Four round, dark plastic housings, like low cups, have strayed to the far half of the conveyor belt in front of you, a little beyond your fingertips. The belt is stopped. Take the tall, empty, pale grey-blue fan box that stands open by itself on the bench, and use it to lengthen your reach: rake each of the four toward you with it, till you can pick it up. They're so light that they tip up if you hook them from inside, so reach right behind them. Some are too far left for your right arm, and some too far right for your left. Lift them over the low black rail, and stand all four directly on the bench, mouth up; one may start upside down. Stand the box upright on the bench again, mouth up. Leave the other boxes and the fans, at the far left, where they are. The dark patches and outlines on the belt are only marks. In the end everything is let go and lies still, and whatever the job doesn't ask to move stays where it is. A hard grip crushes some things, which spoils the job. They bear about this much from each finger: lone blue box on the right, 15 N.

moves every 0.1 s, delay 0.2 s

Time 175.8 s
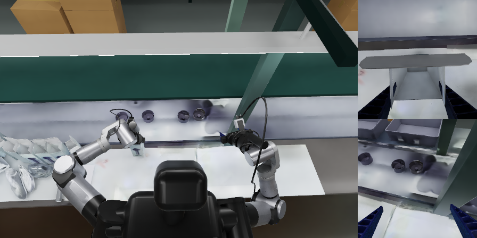C557 R569745391475559577595502530104e600745296 L439778388500594535600499503069e391709323

L497499508503499501500
L493499515506498501500
L487500524509497501500
L482501529511497501500
L482501529511497501500
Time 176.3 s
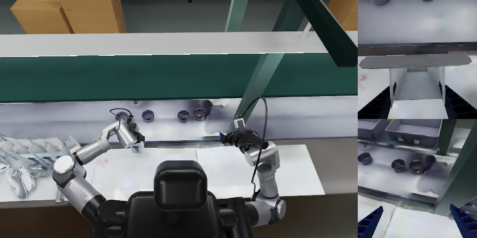C557 R569745391475559577595502530104e600745296 L437777393498591541600500504069e391709322

L483501528511497501500
L482501530512497501500
L481502530512496502500
L481503529511496502500
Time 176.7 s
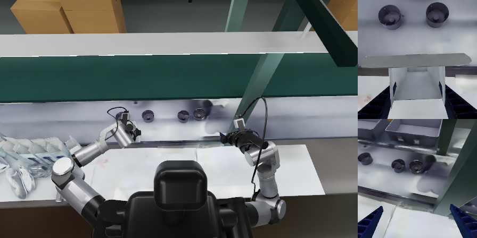C557 R569745391475559577595502530104e600745296 L430777405495583556600501508069e390711321

L483504530511497501500
L481503531511497501500e503517498
L488503518506498501500e502513499
L488504518506498500500
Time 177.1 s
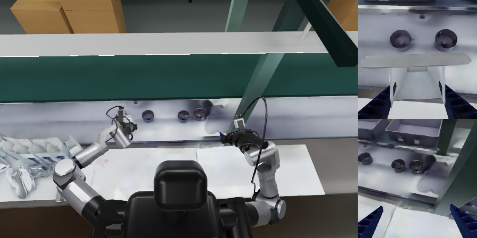C557 R569745391475559577595502530104e600745296 L422777418490572569599502513069e390715320

L485502527509498501500
L480505530510496501500
L488504519506498500500
L487506518505498500500
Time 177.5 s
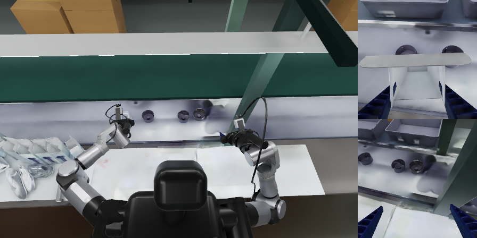C557 R569745391475559577595502530104e600745296 L416777428487563577599502516069e392720321

L484505527507498501500
L481508530508497501500
L487505519505498501500
L487506519504498500500
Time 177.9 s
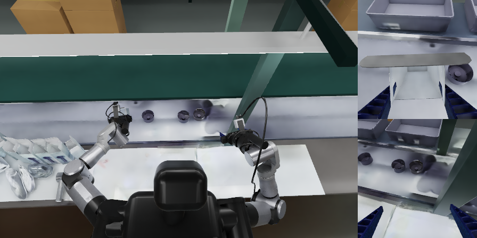C557 R569745391475559577595502530104e600745296 L410779438484554582598501518069e396724323

L485506527506499501500
L481509530507498501500
L484518524504498501500
L488526518
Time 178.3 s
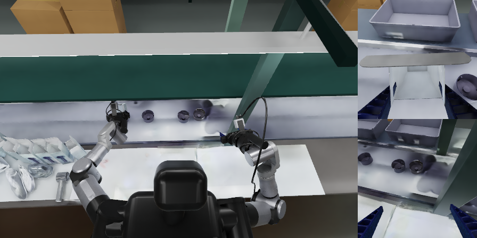C557 R569745391475559577595502530104e600745296 L405782448483547586598500520069e403728326

L492525511
L493520506
L496509499497498500500
L497498494495498499500
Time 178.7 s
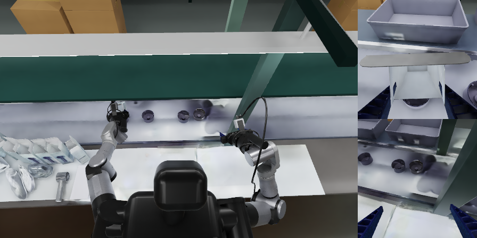C557 R569745391475559577595502530104e600745296 L402792455482545587598500520069e416731332

L503490487490501498500
L509491479485501497500
L510489473487501498500
L513490471490502498500e470494486
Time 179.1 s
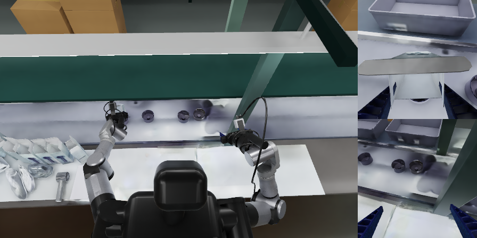C557 R569745391475559577595502530104e600745296 L400792450481556581597500523069e412728332

L511496467493502498500e471500482
L511497466495501497500
L509498465496501499500
L511499465497501499500
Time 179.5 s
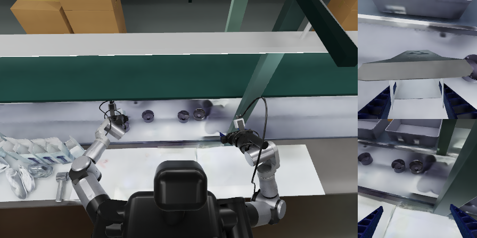C557 R569745391475559577595502530104e600745296 L404788438483567572598500522069e400724326

L509500472497501500500
L507500479
L504494490
L501490497501500500500
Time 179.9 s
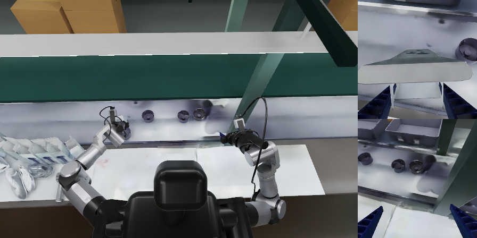C557 R569745391475559577595502530104e600745296 L407788425484570569598500522069e392722320

L501478503504500500500
L501470505506500501500
L502474505505500501500
L502483503
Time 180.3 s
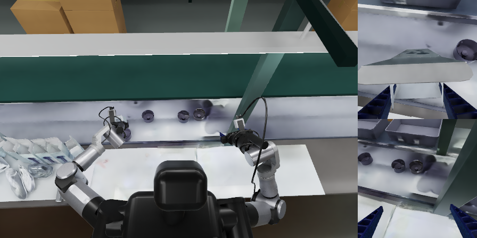C557 R569745391475559577595502530104e600745296 L407782424484568571598500522069e390720318

L501491501e499503498
L501496501e500504498
hold
hold
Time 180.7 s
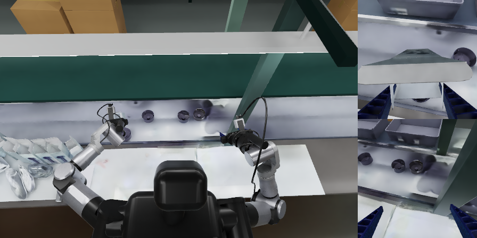C557 R569745391475559577595502530104e600745296 L407776425483566573598500522069e389719318

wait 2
L507502505502502500500
L513503510502503500500
L521507514502504500500
L526506520504505500500
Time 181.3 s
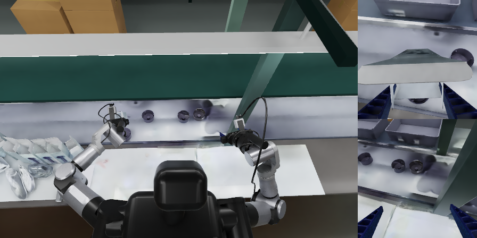C557 R569745391475559577595502530104e600745296 L410776427485565575598500520069e390720318

L527507520504505500500
L525507519504504501500
L526506520504504501500
L527507521504505500500
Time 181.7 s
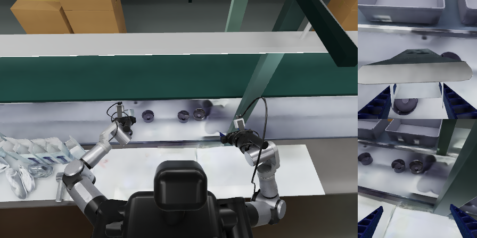C557 R569745391475559577595502530104e600745296 L420779434490561579599499514069e397725323

L526506521504505500500
L526507521503505501500
L527507521504505501500
L525508521504504501500e530510510
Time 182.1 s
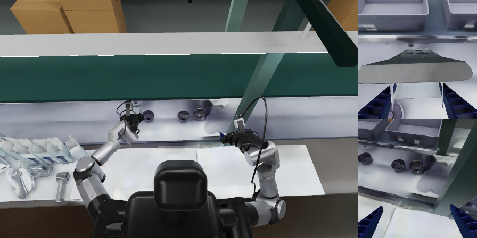C557 R569745391475559577595502530104e600745296 L432782443496556583600499506069e406729328

L525511520503504500500
L523508520503504500500
L513516516502502501500
L506525513500501501500
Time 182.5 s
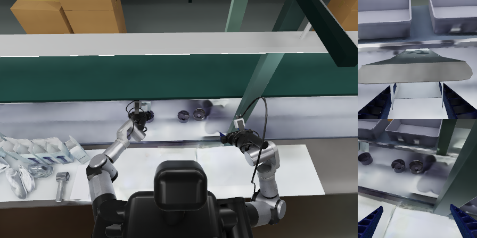C557 R569745391475559577595502530104e600745296 L444786452502552586600499498069e418732333

L499526508
L495518506
L495508499497499500500
L495499493494499501500
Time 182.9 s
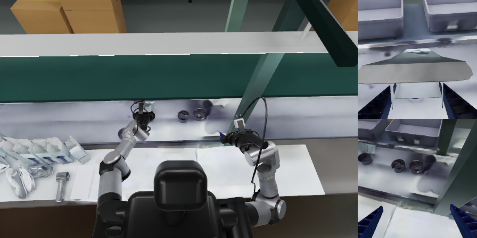C557 R569745391475559577595502530104e600745296 L447794456504551586600500496069e431732336

L497491483490500501500
L502489474487501501500
L502489470488501500500
L503490468490501500500
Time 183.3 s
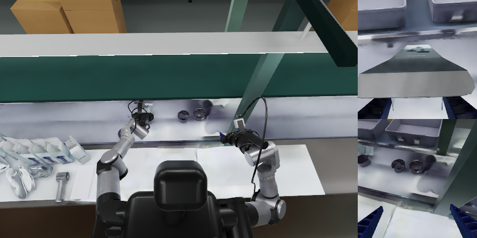C557 R569745391475559577595502530104e600745296 L445794451502561579600500498069e427730336

L500493466491501500500
L501494465492501500500
L500495465491501500500e481501491
L501494465490501500500e485500493
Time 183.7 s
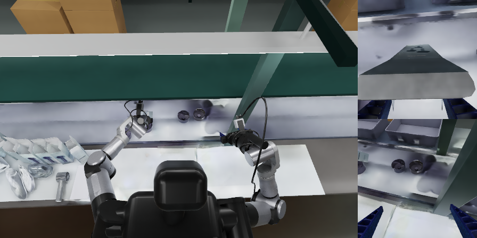C557 R569745391475559577595502530104e600745296 L445791438502572569600500497069e415727334

L500494473492500500500
L500495480495500500500
L500493490
L500489498501500500500
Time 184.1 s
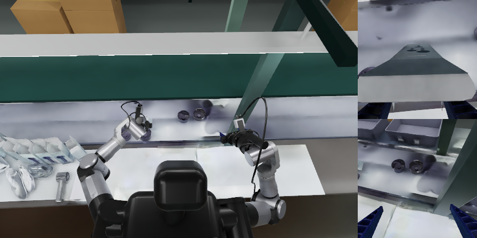C557 R569745391475559577595502530104e600745296 L445789425502580560600500497069e408726331

L500479503504500500500
L500470505505500500500
L500474504504500500500
L501482503503501499500
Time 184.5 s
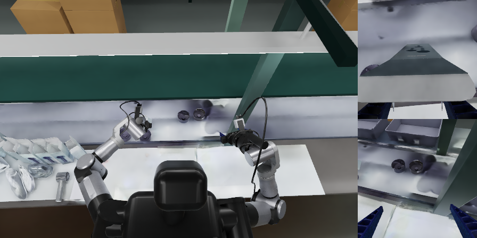C557 R569745391475559577595502530104e600745296 L445783424502579561600500497069e406725330

L500492501
L500496501
hold
hold
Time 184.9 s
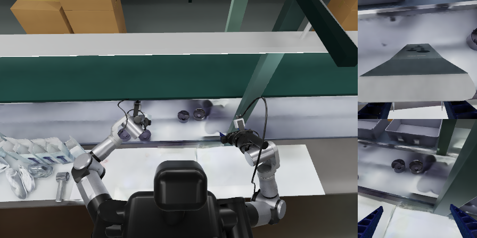C557 R569745391475559577595502530104e600745296 L445777425503577564600500496069e404722330

hold
L506499495499500500500
L511499491498500501500
L521498483495500501500
L526497478493500501500
L525496480494501500500
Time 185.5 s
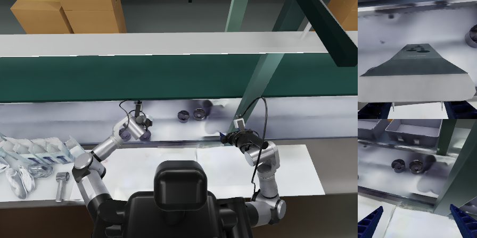C557 R569745391475559577595502530104e600745296 L448777422502579562600500497069e406722331

L524497480495501500500
L525498477494501500500
L529498475493501500500
L528497476493500501500
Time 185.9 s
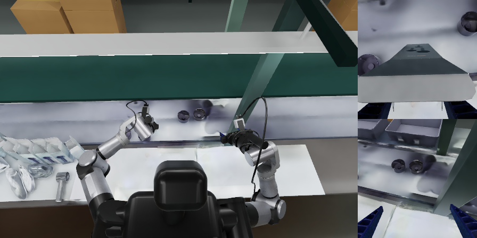C557 R569745391475559577595502530104e600745296 L458776414502584554600500497069e410721334

L529497476493501501500
L528497476493501501500
L527498477493500501500
L528498477493500500500
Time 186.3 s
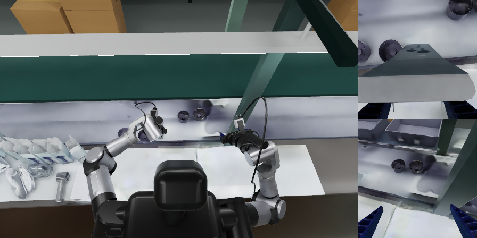C557 R569745391475559577595502530104e600745296 L470775404502589545600500496069e417720337

L527499477493500500500
L527500478493501501500
L527500478493501501500e521488506
L527500478493500501500e521486506
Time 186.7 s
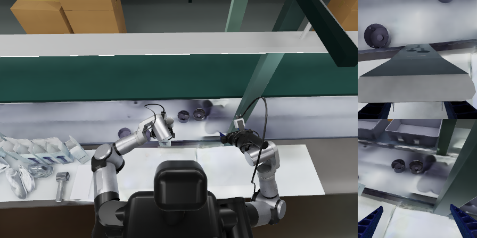C557 R569745391475559577595502530104e600745296 L481775394502593535600500496069e426719340

L527501480494500501500
L528503479494500501500
L528503480494500501500
L529504481493500501500e526487502
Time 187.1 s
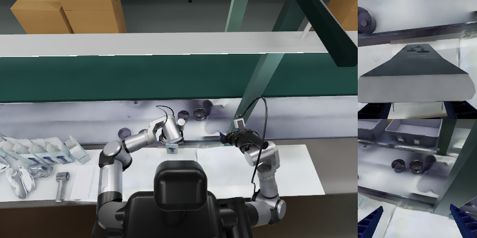C557 R569745391475559577595502530104e600745296 L493775385501597526600500495069e436716342

L528506481493499501500e526485501
L525506485495499501500
L516504490497500501500
L509510494498500501500
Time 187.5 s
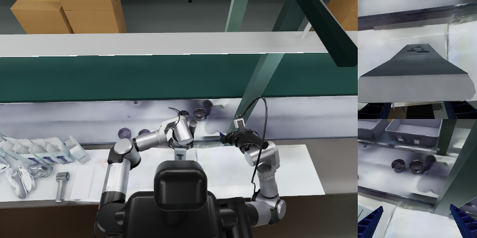C557 R569745391475559577595502530104e600745296 L506777377501599516600500495069e447712343

L507515495e507496499
L508517494498500500500e507495499
L505512498
L504511497499499501500
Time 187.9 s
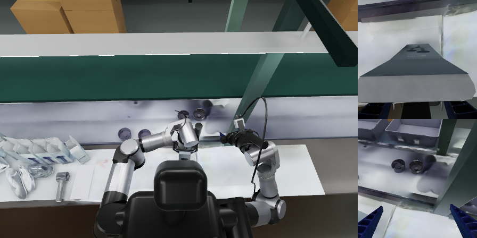C557 R569745391475559577595502530104e600745296 L511782374501599513600500495069e452712342

L503509497
L501508499
L500507500e501496501
L499507500e500495501
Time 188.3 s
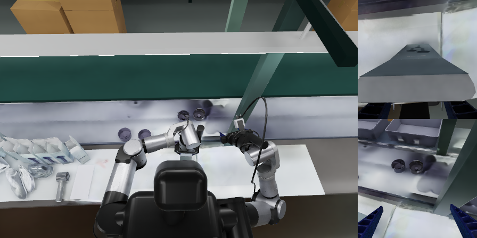C557 R569745391475559577595502530104e600745296 L513785373500599512600500495069e454712342

L497505503
L498505501
L499506500
L499505500
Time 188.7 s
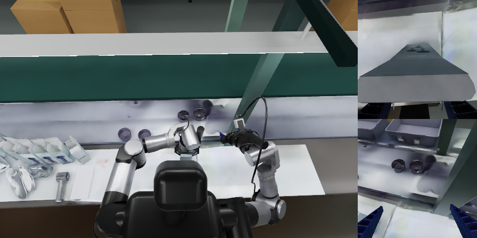C557 R569745391475559577595502530104e600745296 L513788373500599512600500495069e454712342

L500502500499500500535
L499502501499500500535
L499501500500500500523
L500501499500500500505
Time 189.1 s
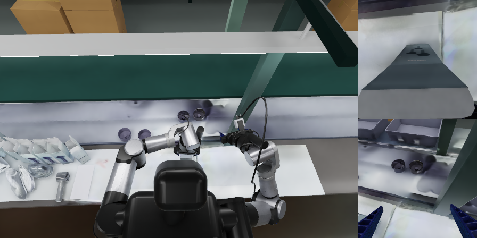C557 R569745391475559577595502530104e600745296 L513789373500599512600500495090e454712341

hold
hold
hold
hold
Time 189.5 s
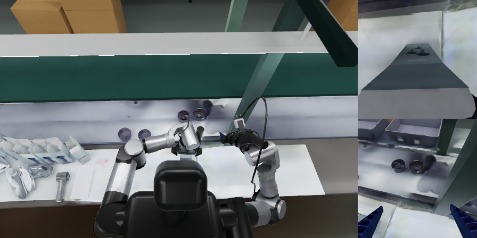C557 R569745391475559577595502530104e600745296 L513789373500599511600500495103e454712342

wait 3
L499498494501500500500
L499495487503500500500
L494491477505500499500
L489489470506501499500
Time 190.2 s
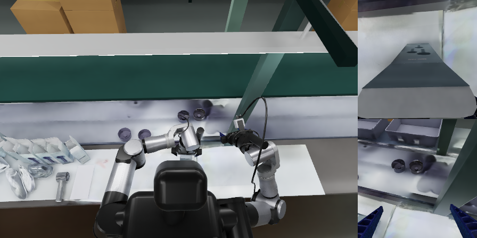C557 R569745391475559577595502530104e600745296 L513788371500599513600500496103e453712342

L489491472505502500500
L481498484505501500500
L469504496504499500500
L463506498504499500500
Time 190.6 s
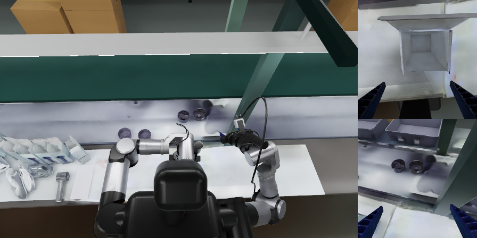C557 R569745391475559577595502530104e600745296 L509785362501598521600500496103e444711343

L479503497
L479504498502500500500
L471506503503499499500
L463508503503498500500
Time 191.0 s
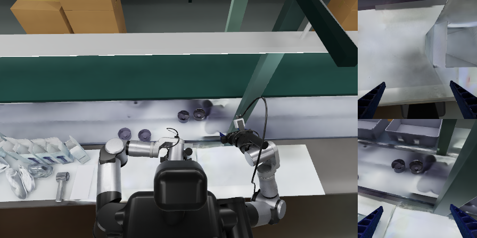C557 R569745391475559577595502530104e600745296 L497787361500597526600500497103e433712342

L479505500
L481505505503500500500
L474507512505500499500
L466510513505499500500
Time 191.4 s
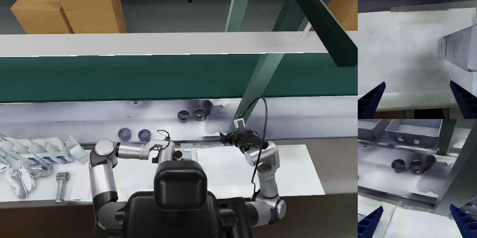C557 R569745391475559577595502530104e600745296 L486789363500595530600500499103e422712340

L481506506
L484506511502500500500
L481508521505501500500
L473511526506499500500
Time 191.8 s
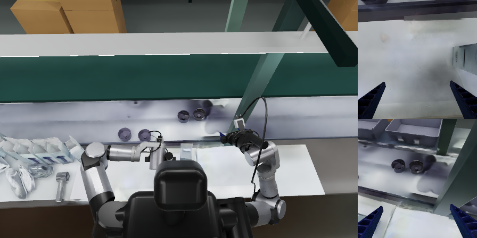C557 R569745391475559577595502530104e600745296 L477792367500594535600500499103e413712337

L485507513
L486506516503499500500
L485508525505500500500
L477511530506499501500
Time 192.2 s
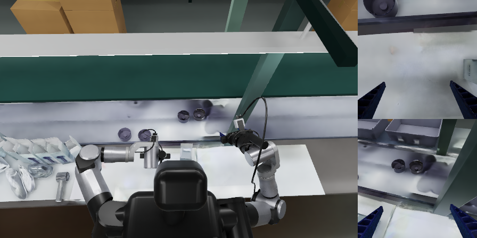C557 R569745391475559577595502530104e600745296 L469795375501591541600499499103e407713334

L486507517503500500500
L486507517503500500500
L484508524505500500500
L478510529505499500500e492511492
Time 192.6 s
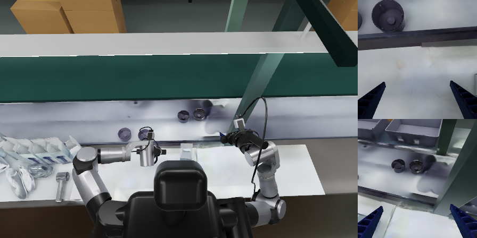C557 R569745391475559577595502530104e600745296 L463798384501588547600500498103e404714332

L487507517503499500500e494510494
L486506518504499500500
L485508525505500499500
L478510529505499500500
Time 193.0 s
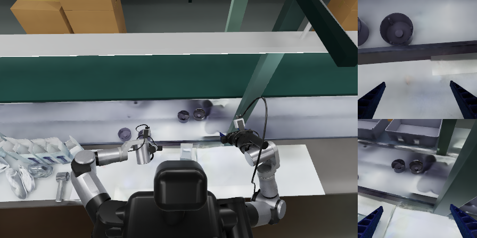C557 R569745391475559577595502530104e600745296 L457801393501585553600500498103e402717330

L485507518503499501500
L488505515503499500500
L490506517504500499500
L487506517503500500500
